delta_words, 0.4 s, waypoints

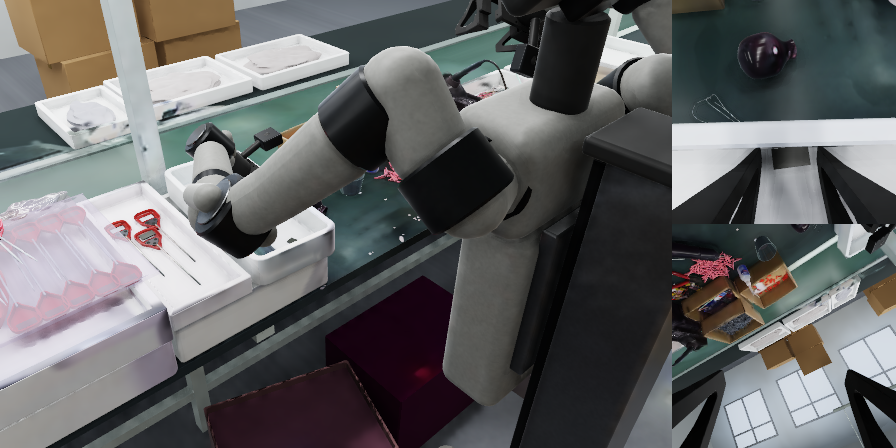R 242 292 960, -52 63 57, -85 -41 -32, 89. L -145 622 987, 47 81 35, 60 0 -80, 42. Camera 726, 0 57 82, 100 0 0

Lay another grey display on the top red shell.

R close 1 L left 1 down 2 close 6
